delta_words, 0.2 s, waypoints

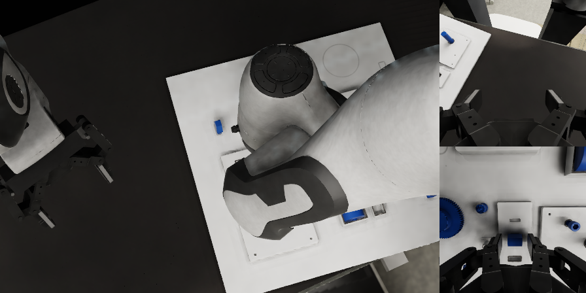R 68 978 296, 0 100 0, 27 0 -96, 36. L -184 828 193, 30 88 -37, -77 0 -64, 85. Camera 1017, 0 95 30, 100 0 0

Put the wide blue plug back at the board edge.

R right 0 tipaway 0 close 4 L right 0 open 1
